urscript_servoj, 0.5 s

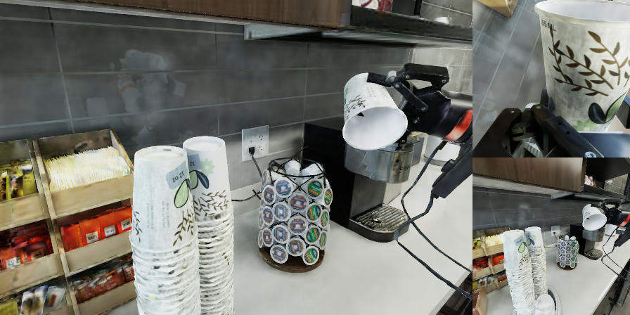R joints -3 -49 -4 -157 120 127 -65, 467 81 476, 76 61 21, -44 26 86, 68. Camera 179 529 528, 80 -52 -31, -55 -84 -1
servoj([-0.0559, -0.8583, -0.0668, -2.7404, 2.0884, 2.2200, -1.1271])
rq_move(60)

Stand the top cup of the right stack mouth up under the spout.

servoj([-0.0773, -0.8571, -0.2707, -2.7738, 1.8628, 2.1976, -0.8071])
rq_move(58)
